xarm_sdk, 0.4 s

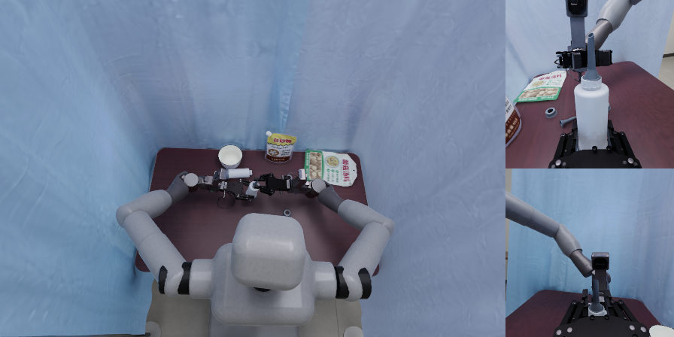R 398 13 219, -9 96 27, 99 6 9, 24. L 408 32 117, -9 -98 -15, -99 10 -8, 43. Camera -124 41 1285, 48 -1 -88, 2 -100 2
right.set_servo_cartesian([397.6, 13.1, 218.8, 17.8, -73.4, -103.5])
right.set_gripper_position(289)
left.set_servo_cartesian([408.0, 31.7, 117.1, -150.4, -80.3, -125.3])
left.set_gripper_position(522)

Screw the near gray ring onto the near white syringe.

right.set_servo_cartesian([397.6, 8.9, 219.5, 18.5, -73.3, -104.0])
right.set_gripper_position(339)
left.set_servo_cartesian([407.9, 31.6, 117.2, -150.3, -80.3, -125.5])
left.set_gripper_position(0)
